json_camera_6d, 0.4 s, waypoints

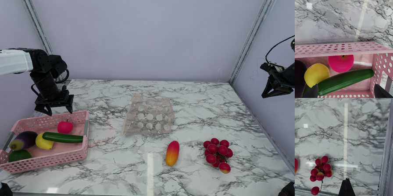R 440 -12 544, -21 57 79, 98 17 14, 0. L -361 58 608, -5 74 68, 98 -10 17, 79. Camera 574, 2 -76 -65
{"right": {"position": [0.440, -0.012, 0.544], "rotation": [0.051, -0.804, 0.592, 0.976, 0.167, 0.142], "gripper": 0.000}, "left": {"position": [-0.361, 0.058, 0.608], "rotation": [-0.191, -0.670, 0.717, 0.981, -0.097, 0.171], "gripper": 0.079}}

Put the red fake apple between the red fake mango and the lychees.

{"right": {"position": [0.439, -0.012, 0.544], "rotation": [0.053, -0.805, 0.590, 0.975, 0.169, 0.143], "gripper": 0.000}, "left": {"position": [-0.367, 0.076, 0.613], "rotation": [-0.178, -0.627, 0.759, 0.984, -0.098, 0.150], "gripper": 0.080}}
